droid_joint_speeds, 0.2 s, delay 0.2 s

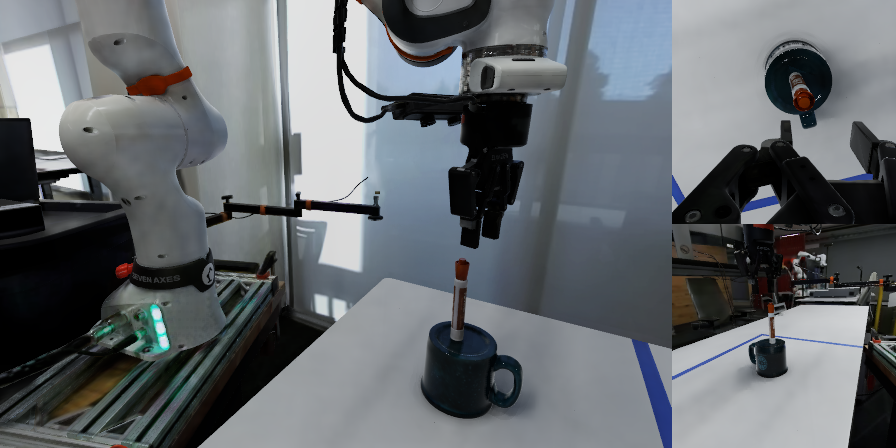R joints -11 -10 7 -138 0 129 36, 469 -32 249, 0 -1 -100, 64 77 -1, 50. Camera 357 -493 399, -16 94 -30, 99 17 0

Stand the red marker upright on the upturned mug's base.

[0.00, 0.00, 0.00, 0.00, 0.00, 0.00, 0.00, 0.43]
